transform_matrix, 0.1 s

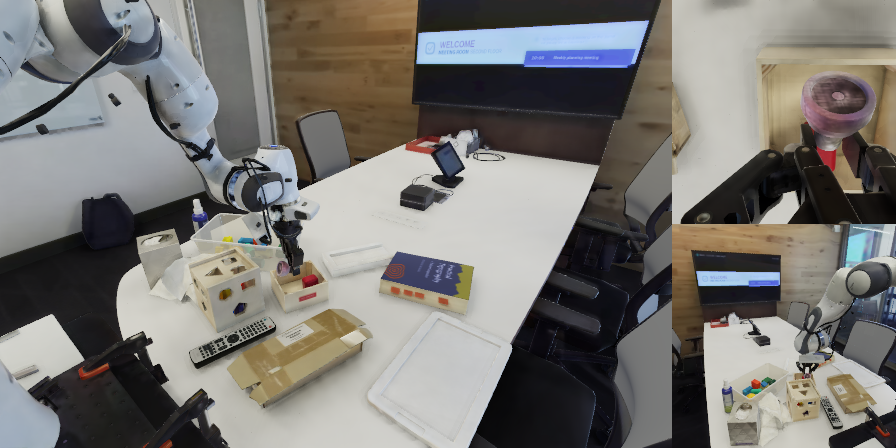R 627 113 101, 5 -4 -100, 42 91 -2, 27. Camera 79 -489 643, 69 57 -45, 63 -78 -2
matrix: -0.906 0.421 0.045 0.627 0.419 0.907 -0.038 0.113 -0.057 -0.016 -0.998 0.101; gripper: 0.027

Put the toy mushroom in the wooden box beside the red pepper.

matrix: -0.907 0.418 0.047 0.635 0.417 0.908 -0.023 0.118 -0.052 -0.001 -0.999 0.100; gripper: 0.000
